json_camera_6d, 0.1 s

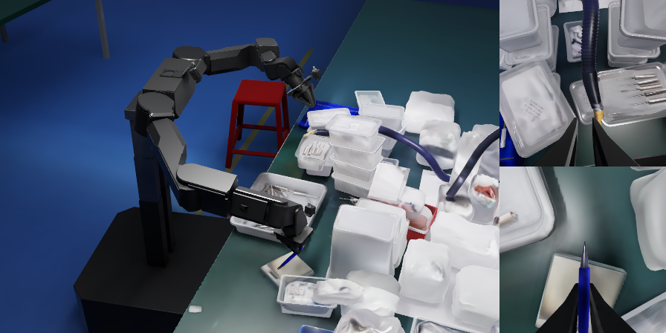R 142 250 1730, 18 74 65, 78 30 -56, 11. L 233 -233 2151, 59 79 17, -46 50 -73, 15. Base. Camera 1248, 0 -83 -56
{"right": {"position": [0.142, 0.250, 1.730], "rotation": [0.603, -0.605, 0.519, 0.776, 0.295, -0.557], "gripper": 0.011}, "left": {"position": [0.233, -0.233, 2.151], "rotation": [0.665, -0.353, -0.658, -0.459, 0.502, -0.733], "gripper": 0.015}, "base": [0.000, 0.000, 0.000]}

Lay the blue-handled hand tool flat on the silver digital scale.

{"right": {"position": [0.137, 0.267, 1.728], "rotation": [0.620, -0.590, 0.517, 0.765, 0.308, -0.565], "gripper": 0.000}, "left": {"position": [0.233, -0.233, 2.151], "rotation": [0.666, -0.352, -0.658, -0.459, 0.502, -0.733], "gripper": 0.015}, "base": [0.000, 0.000, 0.001]}
